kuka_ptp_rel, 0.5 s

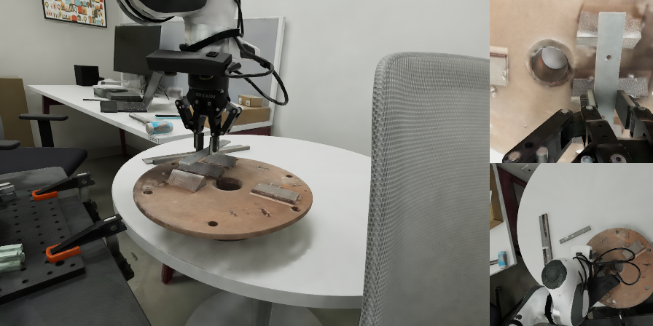R joints -15 -4 10 -156 1 153 -40, 402 -37 136, 0 0 -100, -57 82 0, 22. Camera 150 -499 298, 57 75 -34, 81 -58 9

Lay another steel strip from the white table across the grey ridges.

PTP_REL {A1 0.05, A2 3.11, A3 0.08, A4 0.49, A5 -1.17, A6 2.57, A7 1.15}
GRIP(4.8)
